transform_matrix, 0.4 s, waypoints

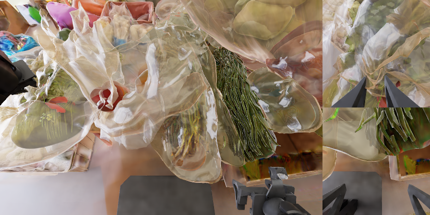R 236 -249 35, 60 0 -80, 0 -100 0, 100. L 528 488 136, 27 24 -93, 67 -74 0, 28. Base. Camera 219 26 533, 50 0 -87, 0 -100 0
right matrix: 0.798 0.001 0.603 0.236 -0.001 -1.000 0.003 -0.249 0.603 -0.003 -0.798 0.035; gripper: 0.100
left matrix: 0.688 0.674 0.269 0.528 0.628 -0.739 0.244 0.488 0.363 0.001 -0.932 0.136; gripper: 0.028
base: 0.000 0.000 0.000

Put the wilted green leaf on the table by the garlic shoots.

right matrix: 0.797 0.001 0.603 0.236 -0.001 -1.000 0.003 -0.249 0.603 -0.003 -0.797 0.034; gripper: 0.099
left matrix: 0.688 0.681 0.251 0.521 0.636 -0.732 0.244 0.491 0.350 -0.009 -0.937 0.125; gripper: 0.029
